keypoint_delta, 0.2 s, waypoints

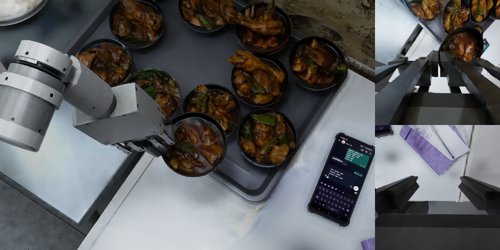R 353 865 -27, 1 100 3, 84 1 -54, 74. L -43 886 289, 31 95 3, 94 -31 11, 3. Camera 1043, 0 94 34, 100 0 0

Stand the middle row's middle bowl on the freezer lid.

R500500500500501500500500500 L499501486501500500509498501
